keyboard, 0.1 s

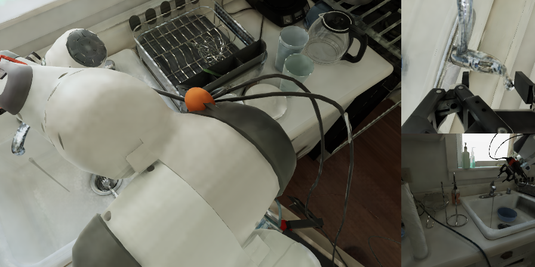R -400 628 471, -61 73 32, -64 -69 35, 55. Camera 816, 0 89 46, 100 0 0

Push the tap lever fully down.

> d1 f1 s1
